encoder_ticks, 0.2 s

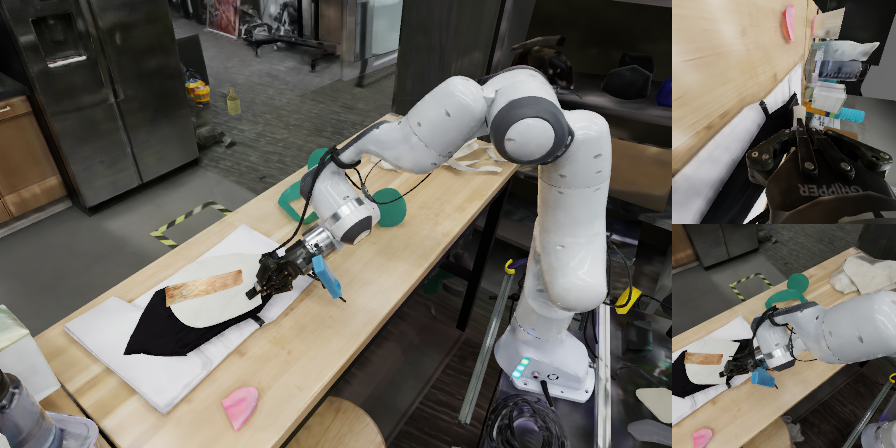R joints 13 13 0 -131 117 135 -61, 594 254 88, 51 77 -39, 16 36 92, 3. Camera 132 776 838, 34 -70 -63, -90 -44 1
2197,2200,2048,563,3385,3586,1353,3

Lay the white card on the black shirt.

2191,2197,2052,560,3385,3588,1353,0
